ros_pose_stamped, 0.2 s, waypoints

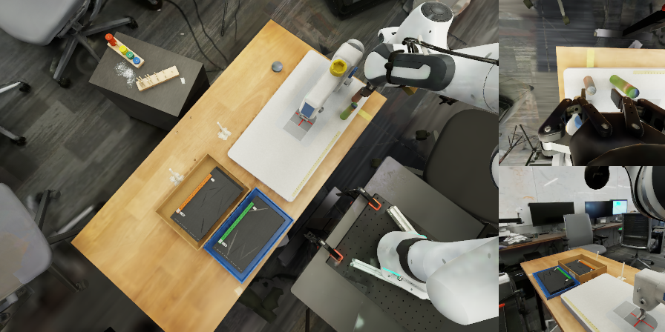R 423 -375 153, -2 2 -100, -6 100 2, 56. Camera 454 226 1007, 12 -14 -98, -76 -65 0
pose: {position: {x: 0.4226, y: -0.3753, z: 0.1525}, orientation: {x: 0.028, y: -1.000, z: -0.011, w: 0.008}}
gripper: {position: 0.0556}

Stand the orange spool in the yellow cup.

pose: {position: {x: 0.4281, y: -0.3833, z: 0.1496}, orientation: {x: 0.027, y: -1.000, z: -0.001, w: -0.001}}
gripper: {position: 0.0560}
